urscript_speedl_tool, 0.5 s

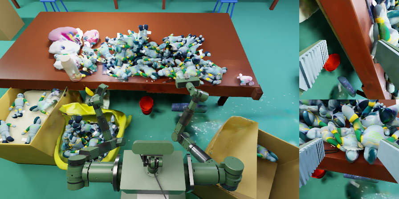R 239 913 831, -2 48 88, 100 -7 6, 70. L -389 1065 839, 11 56 82, 42 -78 47, 62. Camera 1384, -2 82 57, 100 2 0

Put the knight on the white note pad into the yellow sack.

speedl(in_tool([0.000, 0.000, 0.000, 0.00, 0.00, 0.00]), a=5) # right
rq_move(45) # right
speedl(in_tool([0.005, 0.160, 0.129, -0.27, -0.02, -0.80]), a=5) # left
rq_move(90) # left
